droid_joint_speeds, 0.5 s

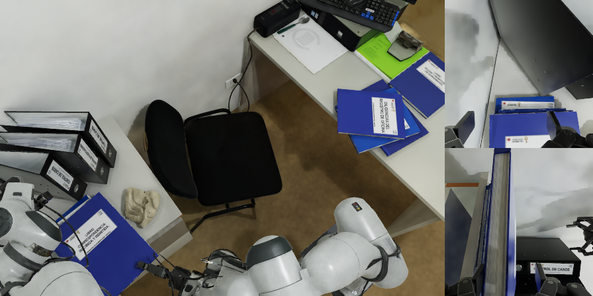R joints 78 50 -9 -119 -140 103 89, 388 273 44, 83 56 0, 0 -1 100, 64. L joints -5 15 16 -112 -11 150 12, 697 432 253, 40 4 -91, 10 -100 -1, 89. Camera 137 105 1358, 31 -23 -92, -60 -80 0

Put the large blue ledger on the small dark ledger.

[-0.01, 0.01, -0.01, 0.04, -0.01, 0.02, 0.00, 0.28, 0.00, 0.00, 0.00, 0.00, 0.00, 0.00, 0.00, 0.00]
